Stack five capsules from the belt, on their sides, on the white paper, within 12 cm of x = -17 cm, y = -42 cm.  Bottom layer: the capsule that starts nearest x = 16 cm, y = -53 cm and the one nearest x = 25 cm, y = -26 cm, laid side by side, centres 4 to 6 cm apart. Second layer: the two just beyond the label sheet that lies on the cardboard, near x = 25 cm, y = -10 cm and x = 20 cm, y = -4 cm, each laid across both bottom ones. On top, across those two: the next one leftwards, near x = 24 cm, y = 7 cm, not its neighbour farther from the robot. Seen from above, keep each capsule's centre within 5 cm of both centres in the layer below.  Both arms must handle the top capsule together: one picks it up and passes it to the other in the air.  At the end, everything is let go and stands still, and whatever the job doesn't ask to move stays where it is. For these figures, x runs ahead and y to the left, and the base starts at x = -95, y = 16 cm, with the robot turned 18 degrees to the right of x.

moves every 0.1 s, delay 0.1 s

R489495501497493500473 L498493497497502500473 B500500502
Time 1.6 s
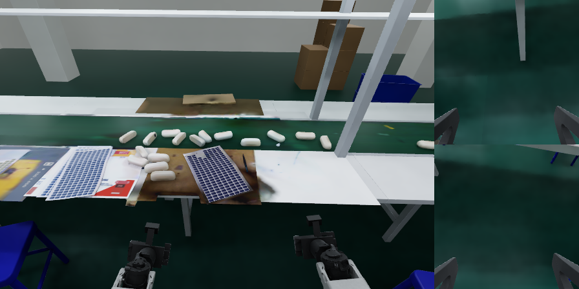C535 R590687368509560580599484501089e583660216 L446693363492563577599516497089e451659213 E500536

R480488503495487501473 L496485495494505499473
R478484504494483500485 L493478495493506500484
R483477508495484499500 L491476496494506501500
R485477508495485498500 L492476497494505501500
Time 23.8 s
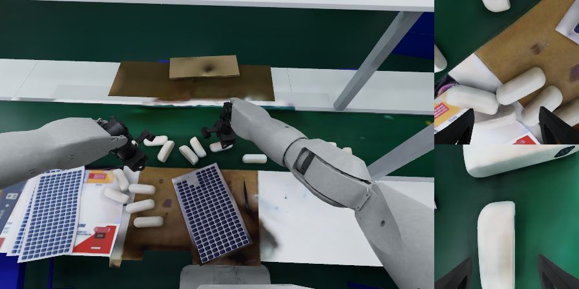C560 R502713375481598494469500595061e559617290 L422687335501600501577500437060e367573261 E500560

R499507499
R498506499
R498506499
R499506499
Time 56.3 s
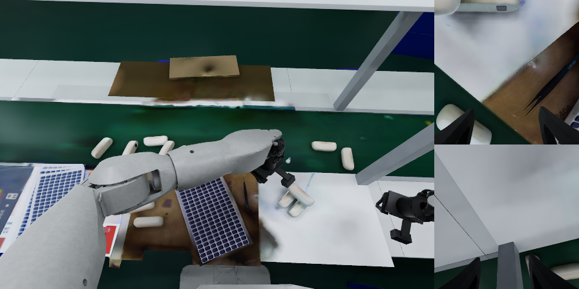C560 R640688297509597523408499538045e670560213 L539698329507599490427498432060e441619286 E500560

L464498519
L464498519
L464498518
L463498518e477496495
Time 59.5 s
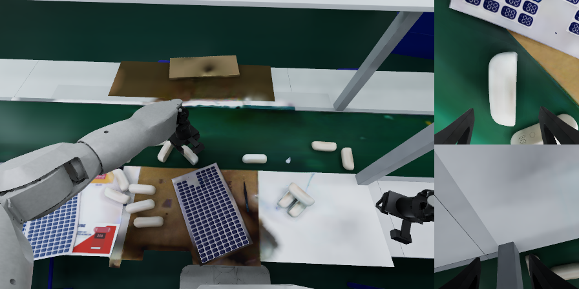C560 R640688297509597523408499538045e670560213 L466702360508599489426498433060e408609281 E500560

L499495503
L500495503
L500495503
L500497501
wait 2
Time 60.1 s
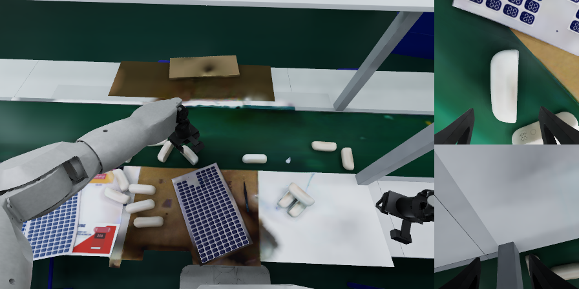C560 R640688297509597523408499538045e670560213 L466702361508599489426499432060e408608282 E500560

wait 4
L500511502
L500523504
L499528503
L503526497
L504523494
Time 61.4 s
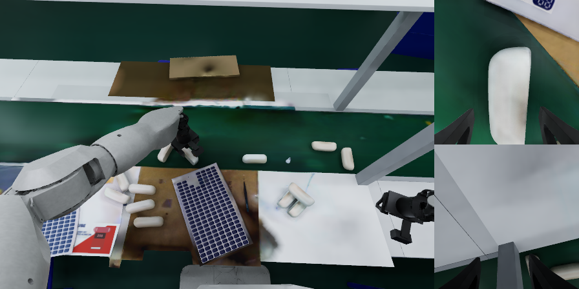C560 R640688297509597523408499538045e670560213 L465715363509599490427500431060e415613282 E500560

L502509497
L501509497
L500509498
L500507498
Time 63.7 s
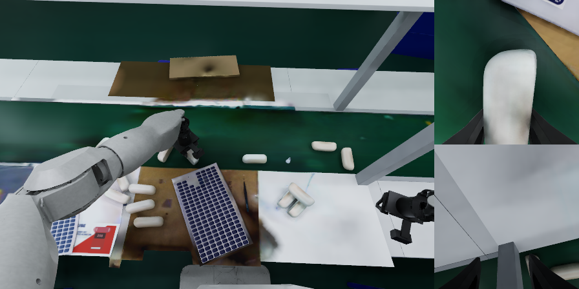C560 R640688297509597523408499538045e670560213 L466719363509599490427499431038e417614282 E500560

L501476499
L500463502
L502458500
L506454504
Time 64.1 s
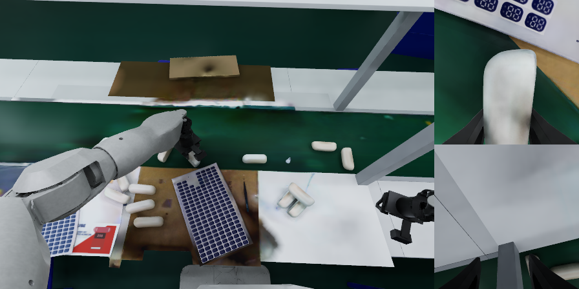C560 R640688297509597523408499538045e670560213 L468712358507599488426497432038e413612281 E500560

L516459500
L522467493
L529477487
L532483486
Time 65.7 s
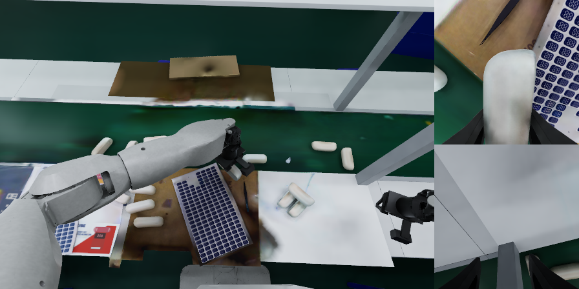C560 R640688297509597523408499538045e670560213 L513696335508599490428499431038e421617281 E500560

L534491483
L534492482
L535492483
L535492483
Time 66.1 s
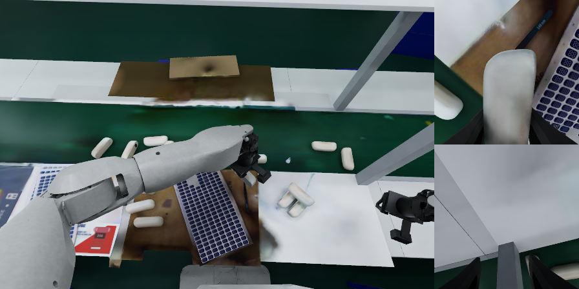C560 R640688297509597523408499538045e670560213 L524695329508599490428499431038e427620282 E500560

L535492483
L535492482
L535492482
L534492482
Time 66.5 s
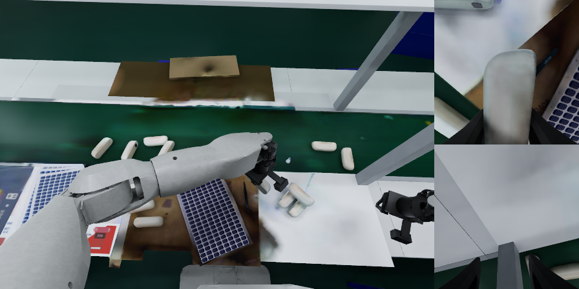C560 R640688297509597523408499538045e670560213 L538694320508599490428499431038e436622282 E500560

L535491483
L534492483
L534492483
L534493483
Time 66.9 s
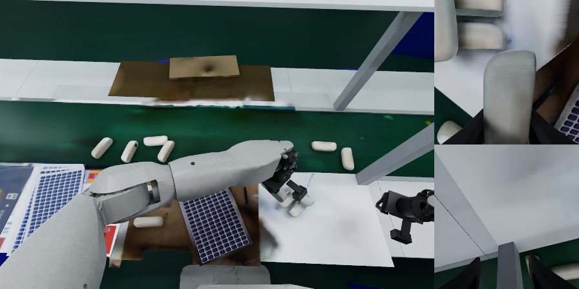C560 R640688297509597523408499538045e670560213 L552692313509599490427499431038e446624282 E500560

L533498484
L533501484
L520501491
L515506494
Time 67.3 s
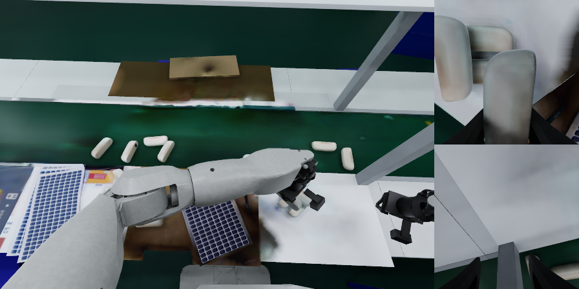C560 R640688297509597523408499538045e670560213 L562693306508599489427499432038e454626281 E500560

L512512496
L512514498
L508506498
L506505498
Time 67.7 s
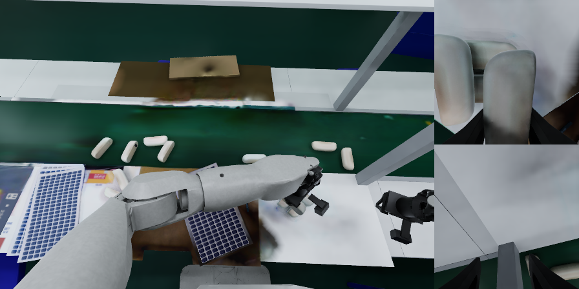C560 R640688297509597523408499538045e670560213 L566699304508599489427498431038e459628279 E500560

L503506501
L501507504
L500506503
L502504503
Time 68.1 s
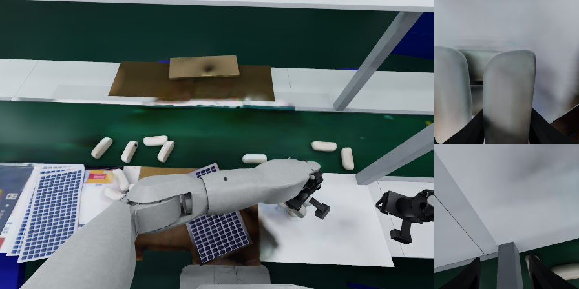C560 R640688297509597523408499538045e670560213 L567702303508599489427498431038e461629277 E500560

L503504502
L502504502
L502504502
L500501503
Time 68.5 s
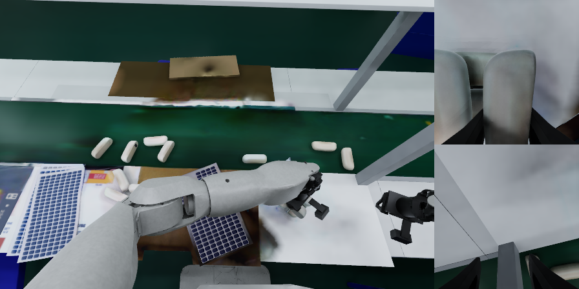C560 R640688297509597523408499538045e670560213 L568705303508599489427499431038e462630277 E500560

L500498504
L500496504
L500496504
L500496504
L500497503
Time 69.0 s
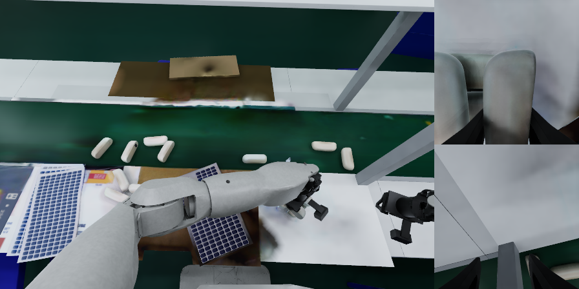C560 R640688297509597523408499538045e670560213 L568706303508599489427498431038e463630276 E500560

L500498502
hold
hold
hold
L500498500
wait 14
L500502503
L501506506
L501508505
L501506500
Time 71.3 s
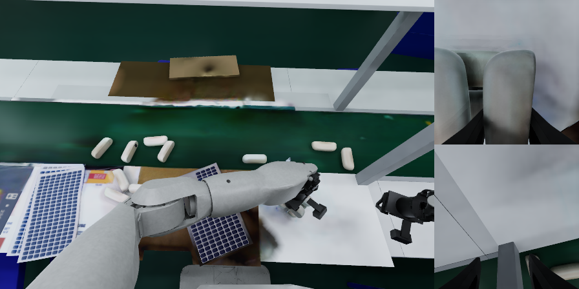C560 R640688297509597523408499538045e670560213 L568708305508599490427499431038e463630276 E500560

L502503497499500499514
L503500497499500499508
L502499497499500500505
L501499497
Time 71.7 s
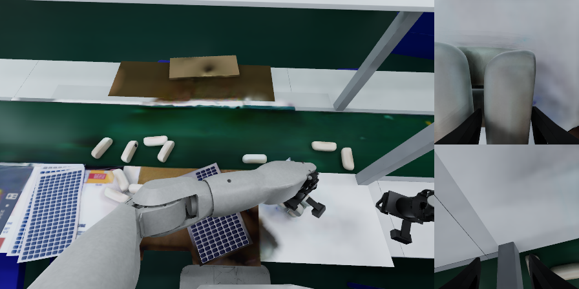C560 R640688297509597523408499538045e670560213 L568709306508599490427499431046e464630276 E500560

L501499497
L500500498
L500494498
L500487498
L500476499
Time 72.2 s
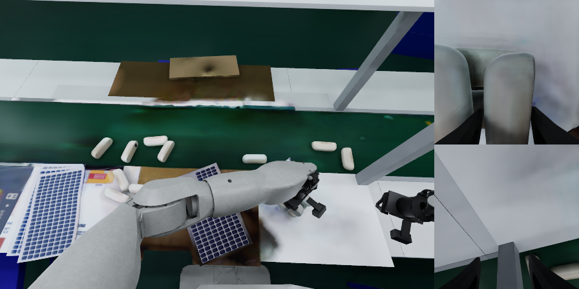C560 R640688297509597523408499538045e670560213 L568708305508599489427499432045e463629276 E500560

L500469500
L490469508501498499500
L480471514501496499500
L468483516500492500500
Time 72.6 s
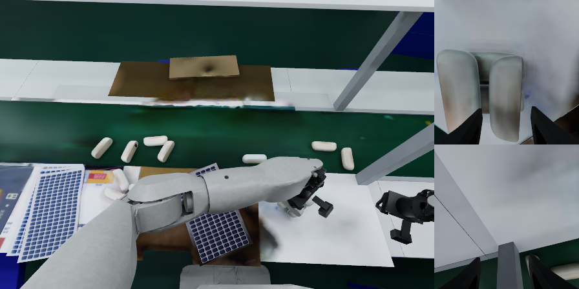C560 R640688297509597523408499538045e670560213 L567696305511599489428500431045e458628278 E500560

L462493518499490500500
L461499518499488500517
L461501516499488499517
L463503512498488498511
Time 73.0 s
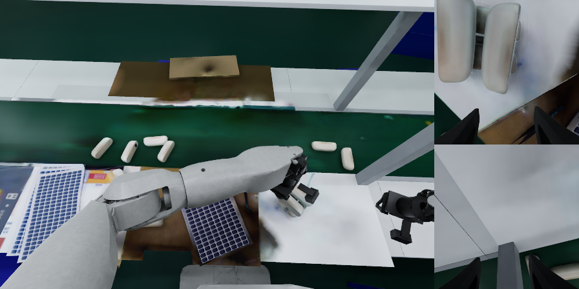C560 R640688297509597523408499538045e670560213 L555694312513599490438500422055e448627279 E500560

L463504510497487498500
L463504512498486499500
L463503512499485499500
L464502513499485498500
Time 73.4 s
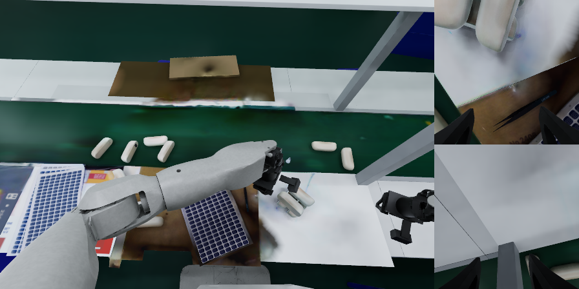C560 R640688297509597523408499538045e670560213 L542695317517598491454500411061e436629274 E500560

L464502512498485498500
L462503512498484498500
L463503511499484497500e476508474
L463503510499484497500e479509472
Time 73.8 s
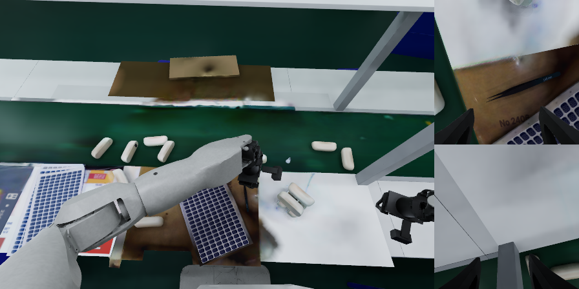C560 R640688297509597523408499538045e670560213 L528695325525597494477500403061e426631267 E500560

L464506507498483498500
L465506507498483498500
L466504508499483497500
L465503510500483497500
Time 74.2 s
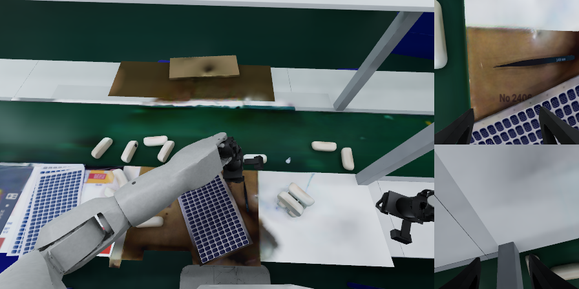C560 R640688297509597523408499538045e670560213 L516696329529596499498500400061e419634258 E500560

L464503511499483498500
L465504509499483497500e494509471
L467503509500483497500e497511469
L467505508500483497500
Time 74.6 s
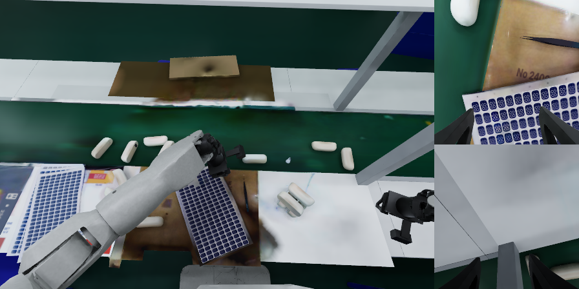C560 R640688297509597523408499538045e670560213 L502696337532594508523500403061e415637249 E500560

L469507505499483497500
L470504506500483497500
L468503509501483498500
L469502510501484497500
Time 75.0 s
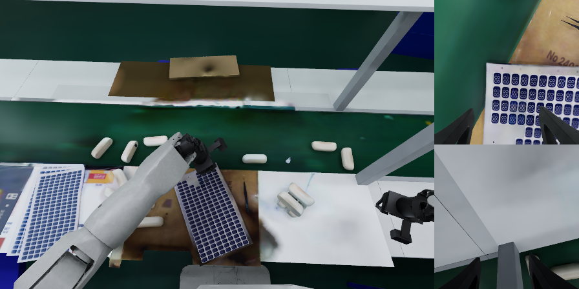C560 R640688297509597523408499538045e670560213 L486697342532593519548501413061e415641238 E500560

L471502510500484497500e513510477
L471504509500484497500e517511478
L473505508501485497500
L473505507501486497500
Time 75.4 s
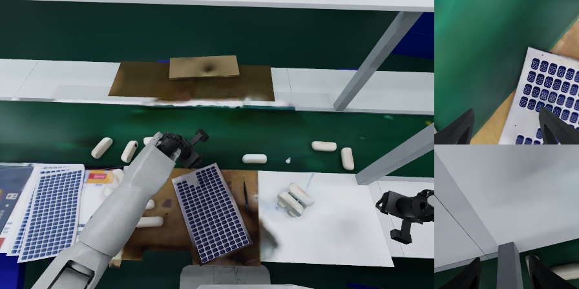C560 R640688297509597523408499538045e670560213 L474696349531591528565501424061e418644232 E500560

L471505508500485498500
L470503511501485498500
L470502513502486498500
L472502512501487498500
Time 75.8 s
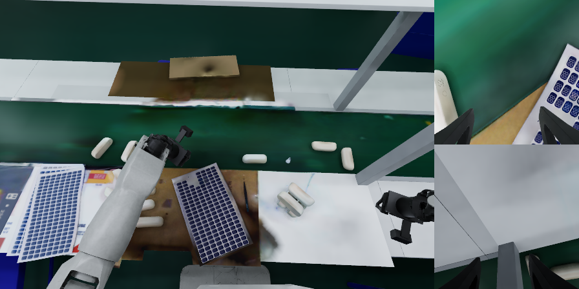C560 R640688297509597523408499538045e670560213 L461698353527589536579501439061e424647227 E500560

L471503511501488498500
L475503511501489498500
L480502509501492499500
L483501508501494499500
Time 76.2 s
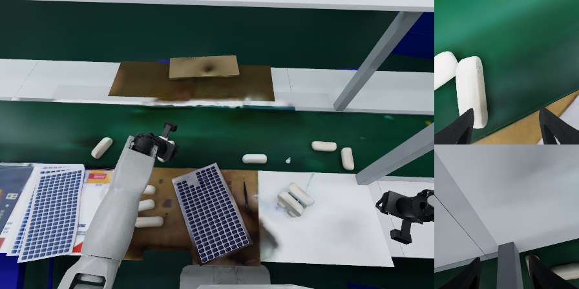C560 R640688297509597523408499538045e670560213 L448699358521588542589500454061e429649227 E500560

L492499505501496499500
L492499505500497500500e511501502
L492498505500497500500e511501503
L493499505501497499500
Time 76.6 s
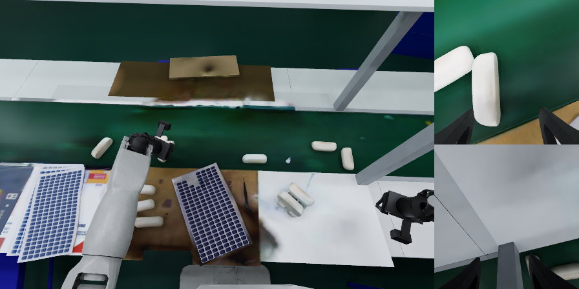C560 R640688297509597523408499538045e670560213 L443700360519588543591500459061e432649227 E500560

L495498504
L493498504501498500500
L493498504
L493497505500498500500
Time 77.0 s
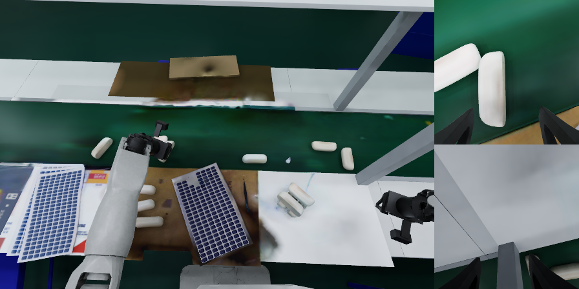C560 R640688297509597523408499538045e670560213 L441700360519587545592500461061e434650228 E500560

L494497506500498500500e512500505
L495496505e512500504
L501496503
L507497501
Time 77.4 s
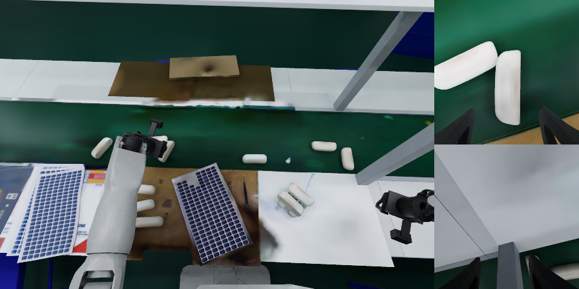C560 R640688297509597523408499538045e670560213 L437700362517588545593500464061e436650229 E500560

L502497501
L501497501
L501497501
L501497501
L501497501
L501498501
L501498501
L500498501
hold
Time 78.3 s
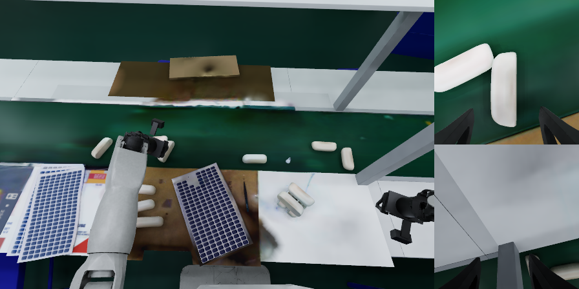C560 R640688297509597523408499538045e670560213 L438700362517587545593500464061e436650229 E500560

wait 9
L500498500
hold
L500498500
L500498500
L500506500
L500513501
L500519500
L500519500
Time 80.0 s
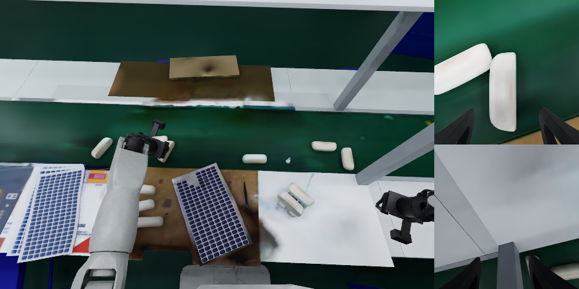C560 R640688297509597523408499538045e670560213 L438704362518587545593500463061e438650230 E500560

L500521501
L500520501e515500504
L500518500e515500504
L501514500
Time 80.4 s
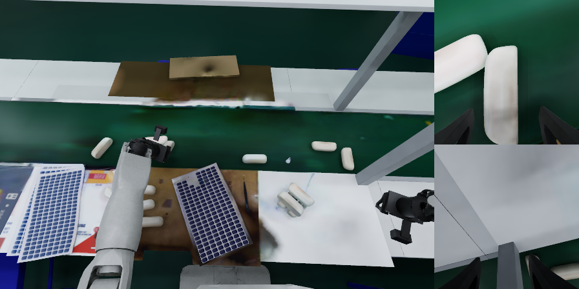C560 R640688297509597523408499538045e670560213 L437712363517587546593500464061e441651231 E500560

L502511500
L499508500
L498507501
L499507500
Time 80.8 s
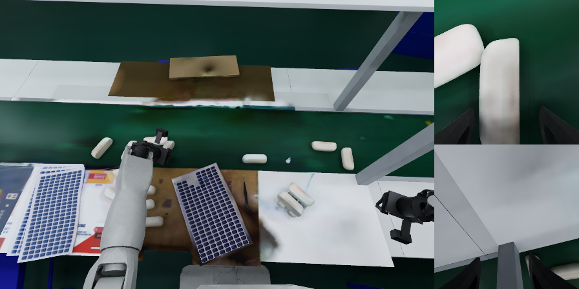C560 R640688297509597523408499538045e670560213 L438716362518587545593500463061e443651232 E500560

L500506500e509499502
L500506500e510499502
L501505500
L500502500500500500466
